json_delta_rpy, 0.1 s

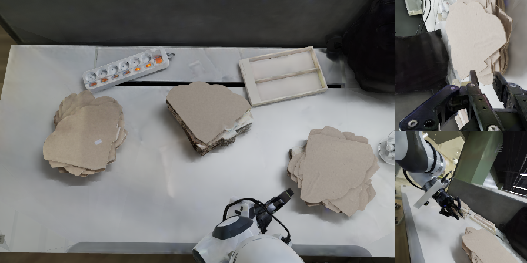R 390 -89 157, 52 -73 -44, -25 36 -90, 27. Camera 255 167 1193, 30 0 -95, 0 -100 0

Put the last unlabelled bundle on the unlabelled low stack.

{"arm": {"position": {"x": 8.1, "y": 19.8, "z": 19.2}, "rotation": {"roll": 1.1, "pitch": 0.7, "yaw": 2.6}, "grip": 0.41}}
